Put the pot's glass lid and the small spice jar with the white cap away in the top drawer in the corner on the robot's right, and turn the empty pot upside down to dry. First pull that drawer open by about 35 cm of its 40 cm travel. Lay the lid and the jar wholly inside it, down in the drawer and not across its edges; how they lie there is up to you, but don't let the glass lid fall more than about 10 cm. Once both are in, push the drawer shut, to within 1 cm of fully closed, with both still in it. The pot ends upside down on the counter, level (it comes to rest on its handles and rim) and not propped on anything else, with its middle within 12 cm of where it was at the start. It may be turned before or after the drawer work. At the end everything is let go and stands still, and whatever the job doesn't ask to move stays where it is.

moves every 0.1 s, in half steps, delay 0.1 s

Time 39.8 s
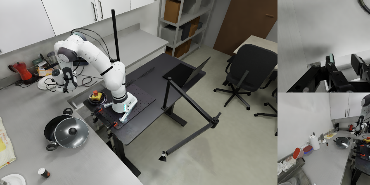C545 R328778521495595532586488549033e392627473

R574508477478582496500e515482507
R572508470478578496500e515482507
R567506462478576496500e515484507
R562506454478572496500e515484507
R556504451478570496500e514484505
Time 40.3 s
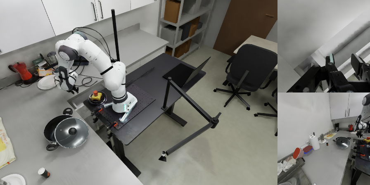C545 R341781518511598517599488506033e394626475

R550500447478566496500e514484505
R544498448478560496500e514484505
R538496448480556496500e514484503
R532494451482550496500e512486503
R526492454484546495500e512486503
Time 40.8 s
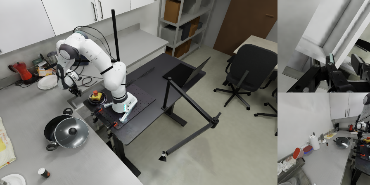C545 R349784510516599498595484473033e395625477

R520490458486540497500e512486501
R515490463488536497500e512486501
R511488469490530497500e510488499
R508488477494522499500e510488499
R505488486496516498500e508490497
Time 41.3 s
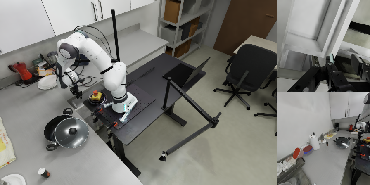C545 R352785504517598487588479458033e395624477

R503488490498514500500
R503488492498512500500
R503488492498512500500
R503488492498510500500
R501490494500508498500
